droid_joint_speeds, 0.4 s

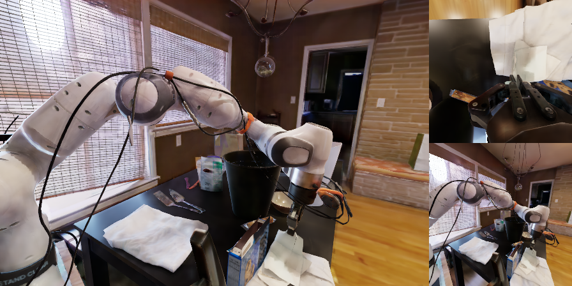R joints -22 47 -15 -75 16 114 -140, 615 -370 125, -4 11 -99, -98 -19 2, 8. Camera 9 -609 543, 70 68 -22, 70 -71 1

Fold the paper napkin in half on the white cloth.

[-0.20, -0.45, 0.11, -0.82, 0.53, 0.63, -0.56, 1.00]
